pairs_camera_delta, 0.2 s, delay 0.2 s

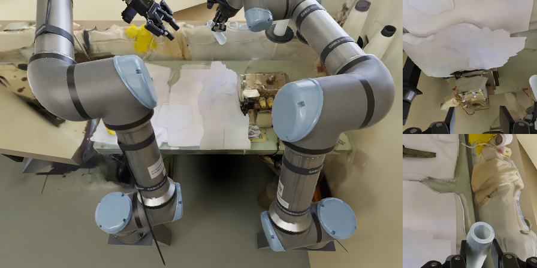R 54 -442 939, -35 10 93, 10 -98 14, 31. L -101 -373 850, 69 51 51, 29 -84 45, 54. Camera 939, -2 -48 -88

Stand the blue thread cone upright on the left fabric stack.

R: position x=-93 y=+55 z=-106 rotation rx=-5.2 ry=-26.2 rz=+10.0 grip=-31 | L: position x=+0 y=+0 z=+0 rotation rx=+0.0 ry=+0.0 rz=+0.0 grip=-1
